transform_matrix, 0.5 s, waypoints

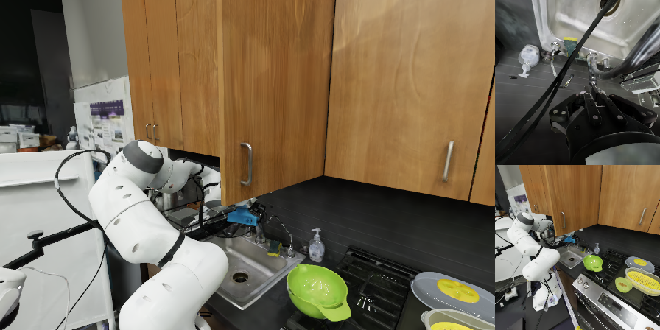R 484 487 256, 64 42 -64, -57 82 -2, 14. Camera -97 -447 722, 48 85 -20, 87 -49 0
matrix: -0.519 -0.571 0.636 0.484 -0.383 0.821 0.424 0.487 -0.764 -0.023 -0.645 0.256; gripper: 0.014

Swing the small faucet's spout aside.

matrix: -0.552 -0.573 0.605 0.484 -0.391 0.819 0.420 0.487 -0.737 -0.005 -0.676 0.242
